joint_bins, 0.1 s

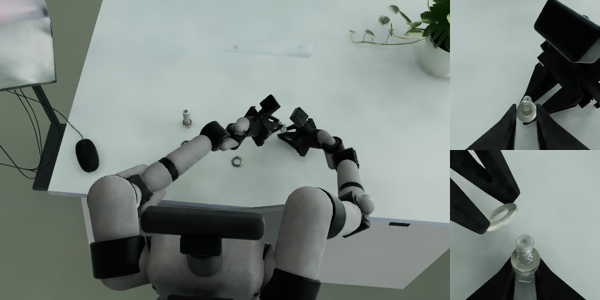R joints -23 26 -20 -51 13 -16 -58, 555 -174 12, 39 80 -46, 90 -44 0, 17. L joints -24 6 -44 -76 14 21 -18, 543 -152 79, 44 -75 -49, -86 -51 -1, 19. Camera -279 -49 1297, 51 3 -86, 6 -100 0

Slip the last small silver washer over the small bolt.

128 128 128 128 128 128 128 0 128 126 128 130 127 127 128 41
